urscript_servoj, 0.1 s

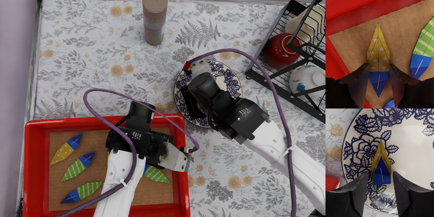R joints 44 141 123 -45 8 17, 409 76 33, 43 21 -88, 44 -90 1, 44. L joints -11 98 61 -55 23 95, 272 216 30, -10 -38 -92, -97 25 0, 34. Camera 294 213 723, 13 -5 -99, 2 -100 5
servoj([0.7692, 2.4573, 2.1538, -0.7909, 0.1464, 0.2897]) # right
rq_move(133) # right
servoj([-0.2000, 1.7166, 1.0614, -0.9521, 0.4092, 1.6501]) # left
rq_move(160) # left

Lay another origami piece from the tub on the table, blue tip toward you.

servoj([0.7703, 2.4505, 2.2753, -0.9540, 0.1479, 0.2898]) # right
rq_move(135) # right
servoj([-0.2091, 1.6950, 1.1519, -1.1545, 0.4127, 1.6231]) # left
rq_move(176) # left
